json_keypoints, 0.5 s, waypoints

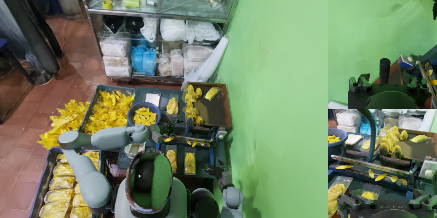R 302 -337 232, 80 20 -57, 25 -97 1, 103. L 456 -145 384, 43 -82 -38, -58 7 -81, 72. Camera -105 -36 1387, 56 2 -83, 7 -100 3
{"right": {"points": [206.4, -361.0, 300.2, 286.8, -277.6, 231.2, 317.6, -396.9, 232.7]}, "left": {"points": [404.8, -46.4, 429.5, 429.6, -141.9, 347.2, 482.7, -148.3, 421.6]}}

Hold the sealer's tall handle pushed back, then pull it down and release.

{"left": {"points": [407.2, -42.0, 428.0, 433.5, -137.2, 346.2, 486.2, -142.7, 419.5]}}
